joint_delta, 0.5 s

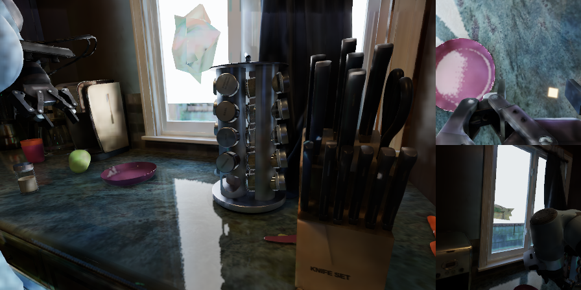R joints 51 -17 1 -147 -26 110 -34, 285 203 215, 13 -49 -86, -98 -17 -5, 69. Camera -47 -405 278, 88 42 -24, 42 -91 -4

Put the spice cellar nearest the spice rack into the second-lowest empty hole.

R548616498558699730455499
